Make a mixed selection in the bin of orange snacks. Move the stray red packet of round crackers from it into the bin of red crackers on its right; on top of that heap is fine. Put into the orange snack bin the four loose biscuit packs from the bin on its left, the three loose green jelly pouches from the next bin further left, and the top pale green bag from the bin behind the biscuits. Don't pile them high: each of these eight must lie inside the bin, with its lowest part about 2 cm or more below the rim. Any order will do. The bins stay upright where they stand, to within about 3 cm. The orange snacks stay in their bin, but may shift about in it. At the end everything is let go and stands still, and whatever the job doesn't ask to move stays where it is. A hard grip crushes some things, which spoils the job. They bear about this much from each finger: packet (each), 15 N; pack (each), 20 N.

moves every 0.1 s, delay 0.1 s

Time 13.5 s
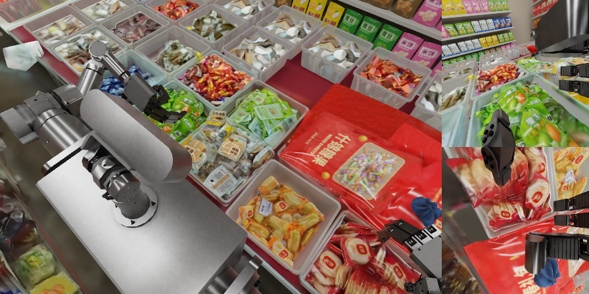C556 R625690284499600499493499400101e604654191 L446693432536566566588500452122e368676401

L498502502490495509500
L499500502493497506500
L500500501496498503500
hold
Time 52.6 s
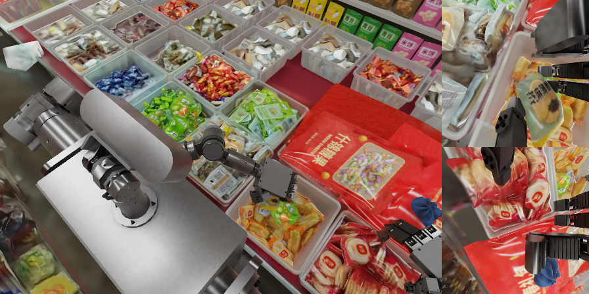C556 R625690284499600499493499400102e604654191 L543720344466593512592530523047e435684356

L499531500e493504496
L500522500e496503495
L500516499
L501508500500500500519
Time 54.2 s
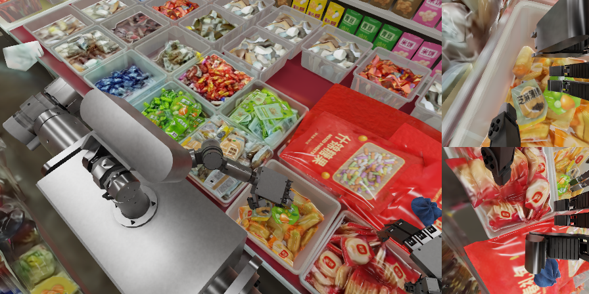C556 R625690284499600499493499400102e604654191 L542730344466593512592530523084e432686356

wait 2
L500484500
L500467501
L500452502
L499442501501499499500
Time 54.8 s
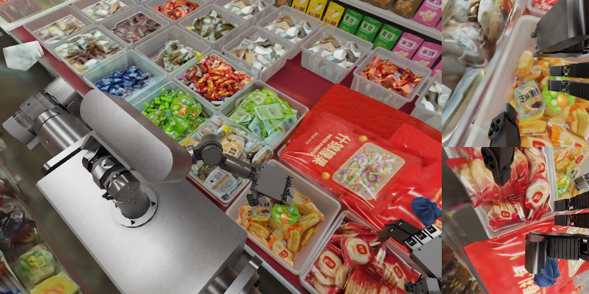C556 R625690284499600499493499400102e604654191 L541719344465593512592531523085e432686355

L493444502500499490506e495503489
L488450502498499482506e475515492
L482465502496500479507
L480477504497501477505
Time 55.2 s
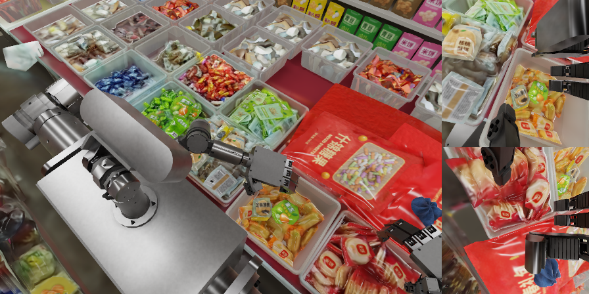C556 R625690284499600499493499400102e604654191 L538698345483598510596514524090e428688353

L480487505496501480505
L481492506495501483500
L482494507496501486500
L482495508496500489500
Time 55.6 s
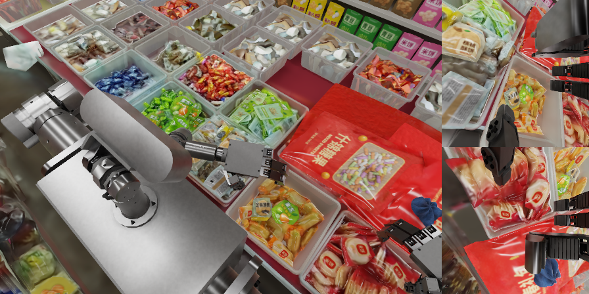C556 R625690284499600499493499400102e604654191 L530692347512599505597487522095e408694365

L484495509496500491500e472493538
L484496509496500492500
L482496510495499494505
L481497515496498494505e491461565
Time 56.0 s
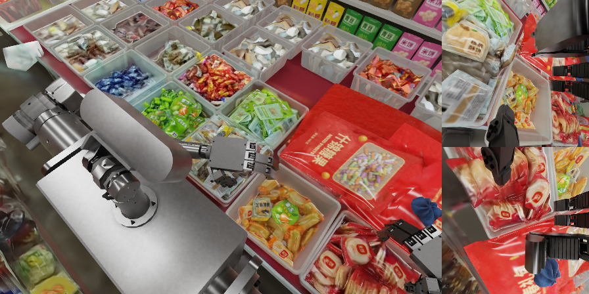C556 R625690284499600499493499400102e604654191 L522690350526596496594476524097e395687387

L471494523496496494506
L459495530495493495500
L457499531493491499505
L458502530493490503500
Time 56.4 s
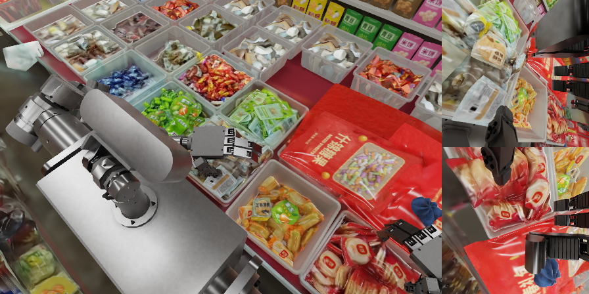C556 R625690284499600499493499400102e604654191 L507688360533594491590472534102e383676402

L469503522495492504500
L479504514497494504500
L490503507498497502500
L498500501
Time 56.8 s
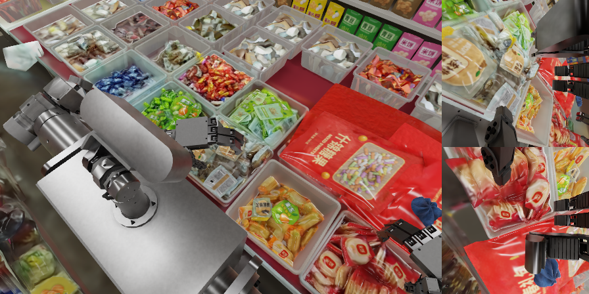C556 R625690284499600499493499400102e604654191 L498688367529595488587478544103e372672402

hold
hold
hold
L493502505499497503500
L487503510498495505500
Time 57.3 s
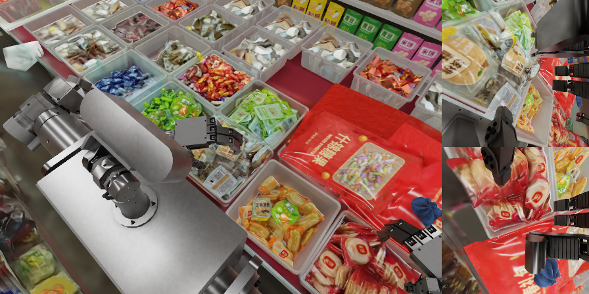C556 R625690284499600499493499400102e604654191 L497689368528595490587479545104e370672401

L482506511496493506505
L481507513497491507505
L482509511497491509505
L483509510496491509500
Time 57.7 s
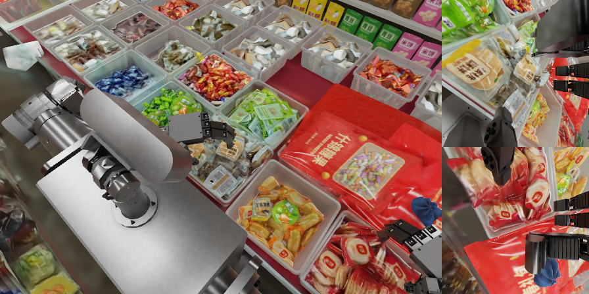C556 R625690284499600499493499400102e604654191 L489691374519598490582489556108e366671399

L485510508496490509500
L486511508498490510500
L485513507498488510506
L485515507498487511506
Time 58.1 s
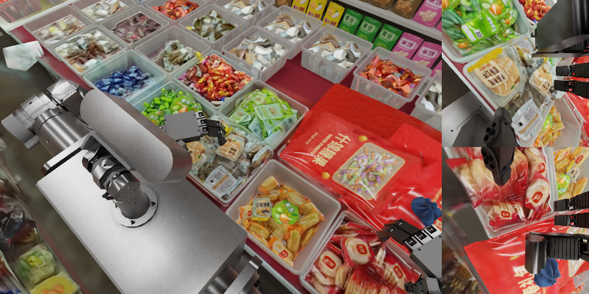C556 R625690284499600499493499400102e604654191 L482696379507599491572502569111e367674396

L482516507498486511507
L480516509499486510505
L479511509500490505505
L480506509499494501500
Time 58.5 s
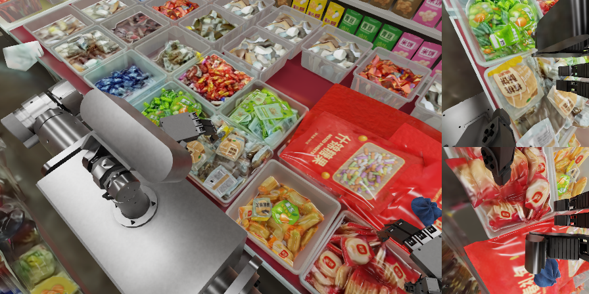C556 R625690284499600499493499400102e604654191 L475701382496599490559511580117e370680391

L488503506
L497501502
hold
hold
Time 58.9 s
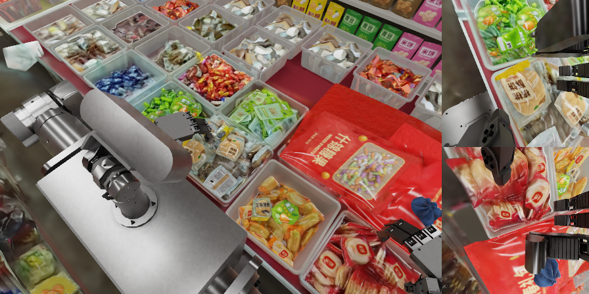C556 R625690284499600499493499400102e604654191 L471703383495599489556512582119e367679390

L502511501503499502500
L505522501506497503500
L504522500504498502500
L502517499
L501513499
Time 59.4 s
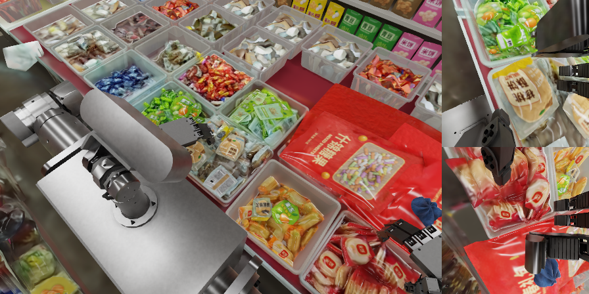C556 R625690284499600499493499400102e604654191 L473711383494600493553509584119e369682387

L500510500
L500505500
L500502500
hold
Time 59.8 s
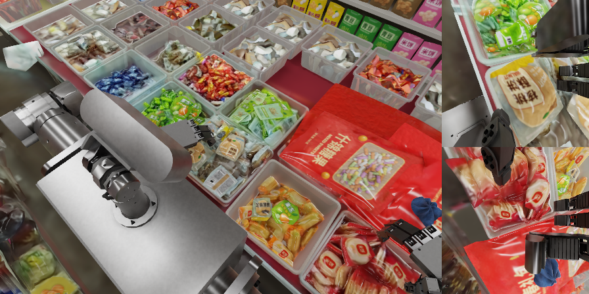C556 R625690284499600499493499400102e604654191 L473712384494600495554508584119e368682387

hold
L499497500
L500492500
L499495497
L497500495
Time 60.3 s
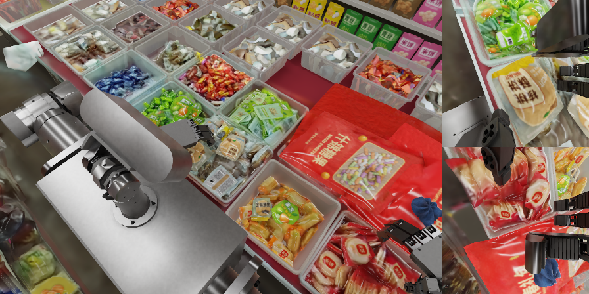C556 R625690284499600499493499400102e604654191 L473712384493600494554509584120e368682387

L498504497
L500506499
L500505500
L500504500
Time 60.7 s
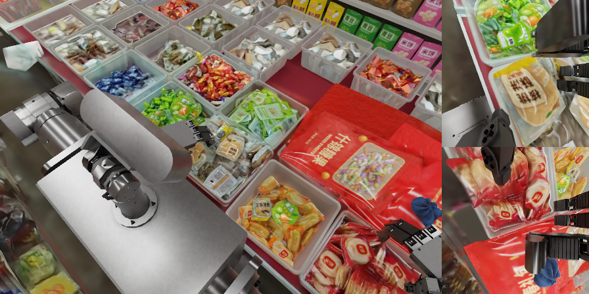C556 R625690284499600499493499400102e604654191 L472712383493600495553508584120e368682386

L500502500
hold
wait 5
L500501499503500502500
L500500498507499504500
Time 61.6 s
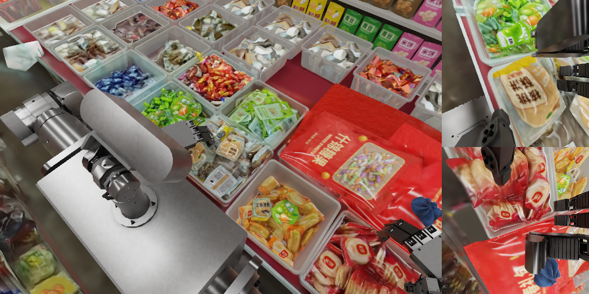C556 R625690284499600499493499400102e604654191 L472713383492600497554507584120e368682385

L501500497505500501495
L502501497503501498495
L502501498503501497491
L502501497503501497491
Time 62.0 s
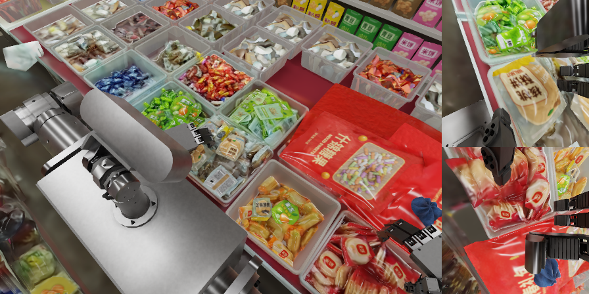C556 R625690284499600499493499400102e604654191 L473713382494600503554501584110e369684383

L502500498502501499491
L501500500501500500495
L500500500500500500491
L500500500500500500491
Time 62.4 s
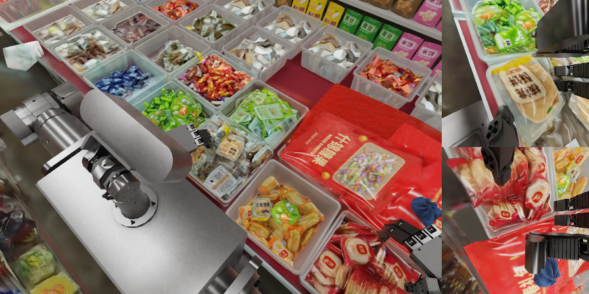C556 R625690284499600499493499400102e604654191 L474713382495600505554499584094e369684383

L500500500500500500493
L500500500500500500491
hold
hold
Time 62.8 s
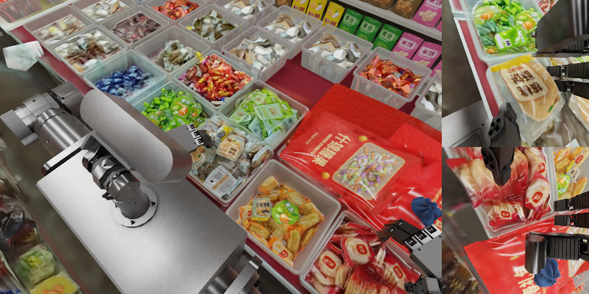C556 R625690284499600499493499400102e604654191 L473713382494600505554499584085e369684383

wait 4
L501496500
L502492501
L503486501
L504482502
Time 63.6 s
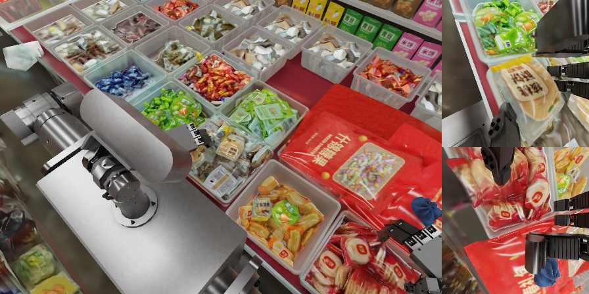C556 R625690284499600499493499400102e604654191 L474711382493600505554499584085e370684383

L506476502
L507472503
L505483501e506505494
L502496500e499502495
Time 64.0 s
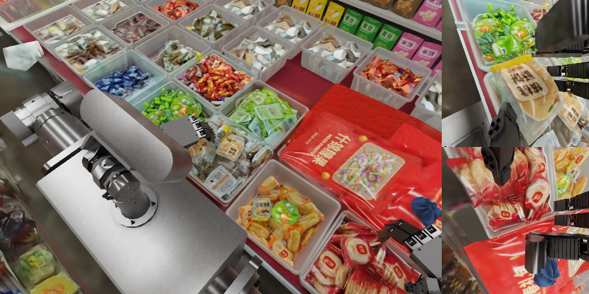C556 R625690284499600499493499400102e604654191 L476701383494600505554499584085e373686382

hold
hold
hold
L514495488501505499500
L529490476501510497500
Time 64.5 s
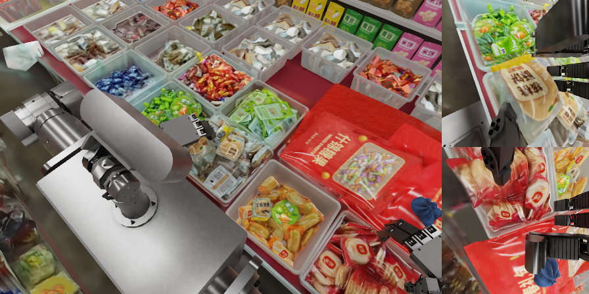C556 R625690284499600499493499400102e604654191 L478701381494600506556498583085e375686382

L532481469503517492500
L530475466506522488500
L525476472508523487500e492488522
L523478478508523488500e491484525
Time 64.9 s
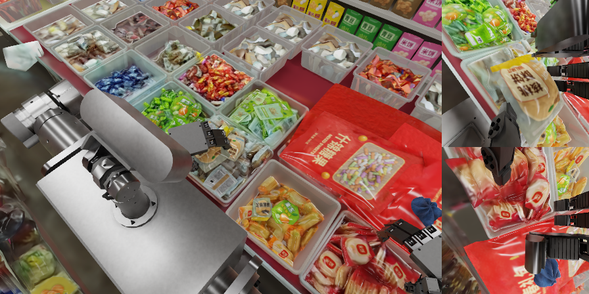C556 R625690284499600499493499400102e604654191 L491691367513599510577483562085e378685387

L521484486508520490500
L521489490508518492500
L521493495507515494500
L522496498506513496500
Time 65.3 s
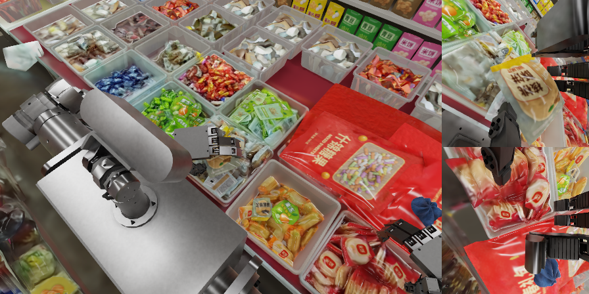C556 R625690284499600499493499400102e604654191 L500686361528595513587469538085e379678397

L524498499506512497500
L525500500506511498500
L531503501506510501500
L537505499506511503500
